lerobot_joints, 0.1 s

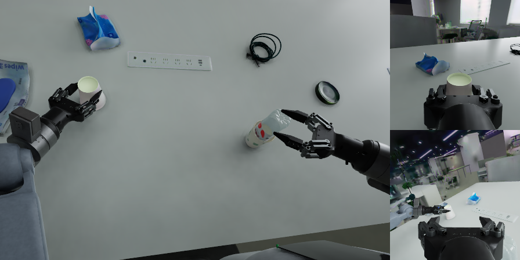R joints -95 42 46 131 56 -24 -32, 357 -110 251, 53 81 -24, 75 -58 -31, 89. L joints 68 -64 -47 -90 -14 13 44, 543 329 64, 84 -43 -34, -45 -89 0, 57. Camera 152 205 696, 37 -24 -90, -9 -97 22
{"right_j1.pos": -94.8, "right_j2.pos": 41.9, "right_j3.pos": 46.2, "right_j4.pos": 130.5, "right_j5.pos": 55.7, "right_j6.pos": -24.0, "right_j7.pos": -32.1, "right_grip.pos": 86, "left_j1.pos": 67.9, "left_j2.pos": -64.1, "left_j3.pos": -46.9, "left_j4.pos": -89.5, "left_j5.pos": -14.1, "left_j6.pos": 12.8, "left_j7.pos": 43.6, "left_grip.pos": 55}

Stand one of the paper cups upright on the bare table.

{"right_j1.pos": -89.4, "right_j2.pos": 41.2, "right_j3.pos": 40.8, "right_j4.pos": 128.5, "right_j5.pos": 55.8, "right_j6.pos": -23.2, "right_j7.pos": -32.3, "right_grip.pos": 85, "left_j1.pos": 67.9, "left_j2.pos": -64.0, "left_j3.pos": -46.8, "left_j4.pos": -89.5, "left_j5.pos": -14.1, "left_j6.pos": 12.8, "left_j7.pos": 43.6, "left_grip.pos": 53}
